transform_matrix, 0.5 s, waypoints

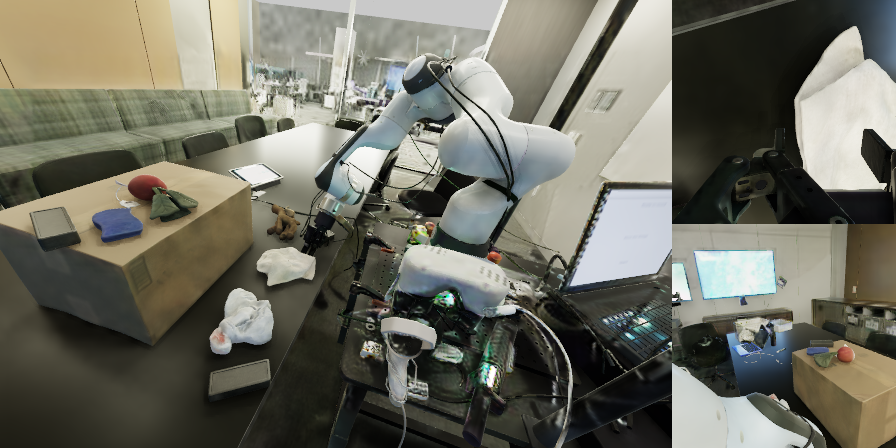R 424 -119 43, 17 64 -75, 21 72 66, 59. Camera 195 564 627, 17 -84 -52, -95 -29 15
matrix: -0.963 0.207 0.174 0.424 0.271 0.723 0.636 -0.119 0.006 0.659 -0.752 0.043; gripper: 0.059

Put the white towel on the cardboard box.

matrix: -0.963 0.199 0.181 0.426 0.269 0.728 0.631 -0.117 -0.006 0.656 -0.755 0.028; gripper: 0.060
